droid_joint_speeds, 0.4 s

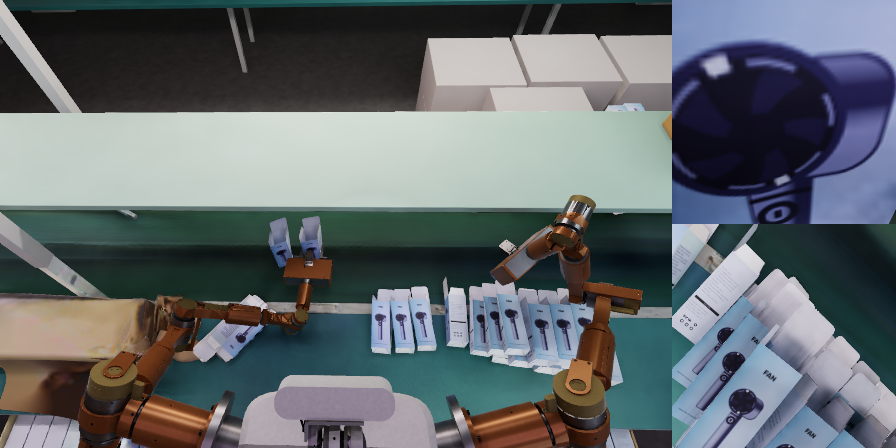R joints 151 -52 -86 -116 76 148 17, 398 -435 381, 28 0 -96, 60 -78 18, 84. L joints 41 86 1 -71 31 77 -118, 614 113 91, 98 -6 -20, -6 -100 3, 58. Camera -95 -16 1311, 55 3 -83, 2 -100 -2

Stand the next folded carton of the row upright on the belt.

[0.00, 0.00, 0.00, 0.00, 0.00, 0.00, 0.00, 0.00, 0.03, 0.02, 0.03, 0.12, 0.04, -0.06, -0.09, 0.34]
